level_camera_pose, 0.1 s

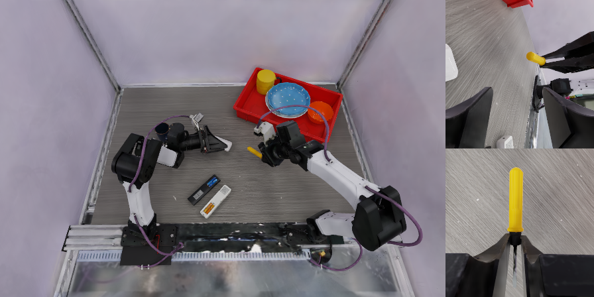R 148 838 432, -51 75 42, 66 3 75, 13. L -16 852 495, 96 11 26, 20 -92 -34, 61. Camera 953, -2 87 49, 100 2 0
R537710358449575542566503575013 L496713374596511526520408466061

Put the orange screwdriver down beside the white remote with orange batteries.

R529706367448572546566500575000 L497707376588500548513404476060
